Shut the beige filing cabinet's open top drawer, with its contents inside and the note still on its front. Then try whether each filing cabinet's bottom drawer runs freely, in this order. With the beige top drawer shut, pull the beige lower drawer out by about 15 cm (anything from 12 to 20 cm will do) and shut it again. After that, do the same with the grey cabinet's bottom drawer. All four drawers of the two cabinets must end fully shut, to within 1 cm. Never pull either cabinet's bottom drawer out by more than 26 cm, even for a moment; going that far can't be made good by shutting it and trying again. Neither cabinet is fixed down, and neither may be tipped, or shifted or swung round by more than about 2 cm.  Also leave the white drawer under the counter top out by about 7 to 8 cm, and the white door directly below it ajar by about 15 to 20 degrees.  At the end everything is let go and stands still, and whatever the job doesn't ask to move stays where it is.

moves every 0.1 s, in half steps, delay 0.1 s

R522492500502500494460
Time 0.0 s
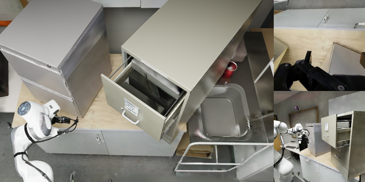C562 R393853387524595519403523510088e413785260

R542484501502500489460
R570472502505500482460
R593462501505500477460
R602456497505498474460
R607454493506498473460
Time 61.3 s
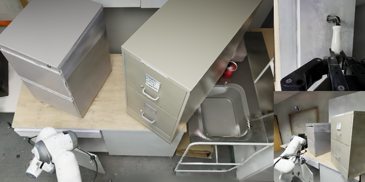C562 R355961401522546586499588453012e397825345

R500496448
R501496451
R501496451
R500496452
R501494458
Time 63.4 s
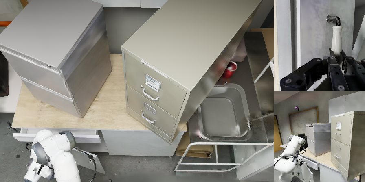C562 R355961392523546585499588453018e394823343

R493496478499500502522
R486490462497500501514
R482484450496500502505
R479460441498498503540
R476440437498498503540
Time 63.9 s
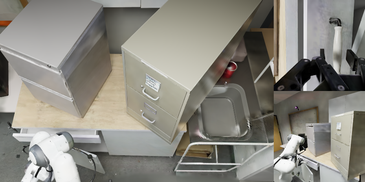C562 R354955385524546585500588452048e394817338

R479414441500498504540
R480396446500498504531
R485422469499498502523
R492456490496498502514
R495492504493498503505
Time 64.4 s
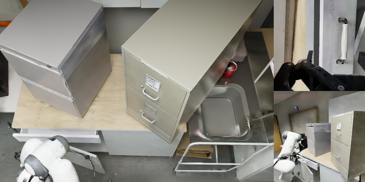C562 R351937374524543587499590456088e394806328

R493516510491498503500
R491524511489500502500
R486528510488500504500
R483524511491498503500
R483518511493498503500
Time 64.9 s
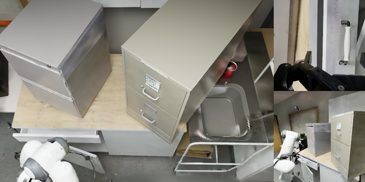C562 R353937374524545586499589454088e395803325

R483514508
R488510504
R491508499
R496504500
hold
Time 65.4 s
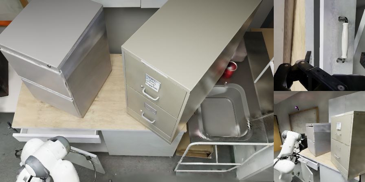C562 R351940375523548585498587451088e396804327

R502496501
R502494501
R503494502
R503494502
R503494502
R502494501
R502494501
R502494501
R503496499
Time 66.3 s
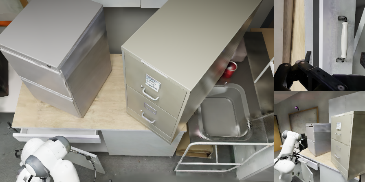C562 R351940375523547585498588452088e396805328

R501496498
hold
hold
hold
hold
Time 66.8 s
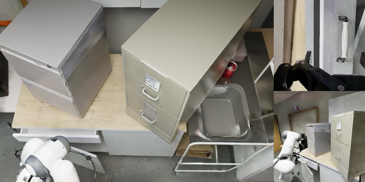C562 R350939375523547585498588452088e396805328

hold
hold
hold
hold
hold
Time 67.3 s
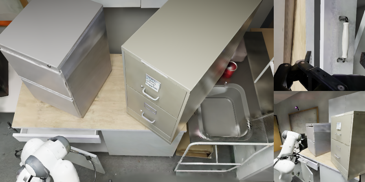C562 R351939375522547585498588452088e396804327

hold
hold
hold
hold
hold
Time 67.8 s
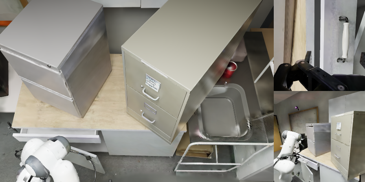C562 R351939375522547585498588452088e396804327

done
